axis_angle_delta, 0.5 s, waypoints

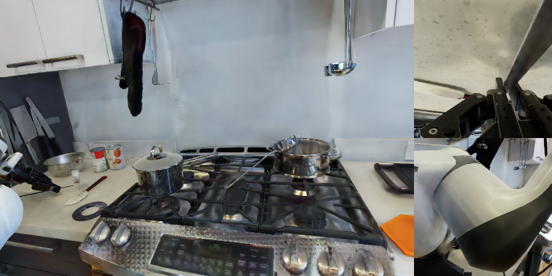R 502 -342 28, -29 -65 -71, 90 -43 2, 12. Camera -593 -25 438, 61 -74 -26, -79 -61 -10

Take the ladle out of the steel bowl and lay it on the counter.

position: 0.7 -0.1 -0.9; rotation: -0.45 -0.89 -0.01 1.4; gripper: 0.0
